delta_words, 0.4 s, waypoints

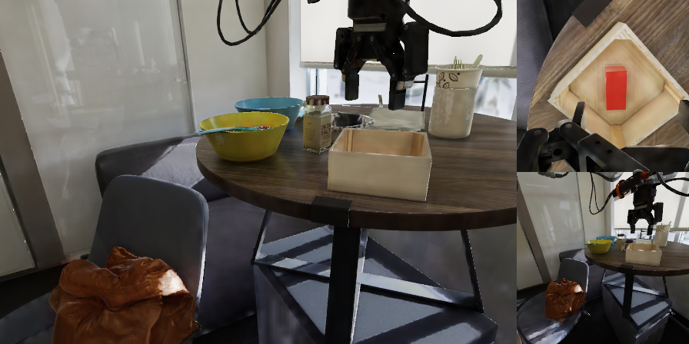R 158 90 468, 2 100 2, -40 -1 92, 88. Camera 207, -2 37 93, 100 5 0

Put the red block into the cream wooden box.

R left 5 down 1 near 3 tipnear 1 tipleft 1 open 1
